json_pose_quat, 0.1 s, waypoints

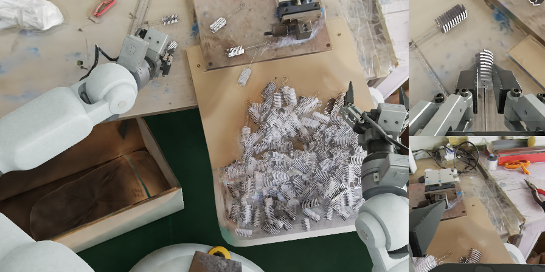R 533 -214 173, 95 13 -27, 14 -99 0, 98. L 575 240 7, 69 -17 -71, -23 -97 1, 17. Camera 109 30 1090, 25 6 -97, 25 -97 0
{"right": {"position": [0.533, -0.214, 0.173], "rotation": [0.040, -0.796, -0.057, -0.601], "gripper": 0.098}, "left": {"position": [0.575, 0.240, 0.007], "rotation": [0.048, 0.918, -0.106, 0.379], "gripper": 0.017}}

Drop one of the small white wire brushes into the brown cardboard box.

{"left": {"position": [0.551, 0.248, 0.050], "rotation": [0.047, 0.916, -0.108, 0.383], "gripper": 0.000}}
